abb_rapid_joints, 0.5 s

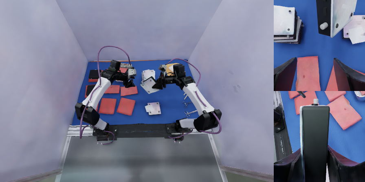R joints 14 77 71 -36 -59 -13, 273 -94 272, 17 92 -35, 87 -31 -39, 32. L joints -22 90 88 -45 49 47, 315 53 267, 12 -87 -49, -99 -7 -11, 63. Camera -140 45 955, 47 -1 -88, -4 -100 0
T_ROB_R: MoveAbsJ [13.9,76.7,71.2,-35.8,-58.6,-12.8], vmax, fine, tool0;
T_ROB_R: g_MoveTo 31.8;
T_ROB_L: MoveAbsJ [-22.3,89.5,87.6,-45.3,49.2,46.7], vmax, fine, tool0;
T_ROB_L: g_MoveTo 63.2;

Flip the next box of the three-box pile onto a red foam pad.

T_ROB_R: MoveAbsJ [18.2,83.1,70.6,-20.3,-63.7,-23.5], vmax, fine, tool0;
T_ROB_R: g_MoveTo 16.3;
T_ROB_L: MoveAbsJ [-19.6,99.4,114.9,-75.6,53.3,54.7], vmax, fine, tool0;
T_ROB_L: g_MoveTo 75.1;
